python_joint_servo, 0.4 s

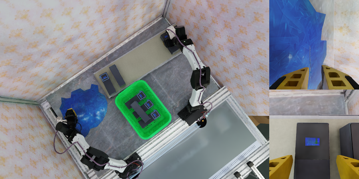R joints -26 118 96 -35 -10 -16, 481 -511 103, 55 -8 -83, -14 -99 0, 64. L joints 18 127 82 3 35 -63, 556 354 49, 73 -40 -56, 50 -25 83, 17. Camera 241 35 1424, 10 -9 -99, -66 -75 0
right.servo_j([-0.455, 2.067, 1.668, -0.603, -0.174, -0.280])
right.gripper.move(0.064)
left.servo_j([0.320, 2.223, 1.431, 0.056, 0.616, -1.103])
left.gripper.move(0.017)

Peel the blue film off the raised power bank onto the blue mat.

right.servo_j([-0.351, 1.929, 1.650, -0.791, -0.099, -0.176])
right.gripper.move(0.063)
left.servo_j([0.367, 2.051, 1.413, -0.120, 0.653, -1.063])
left.gripper.move(0.018)
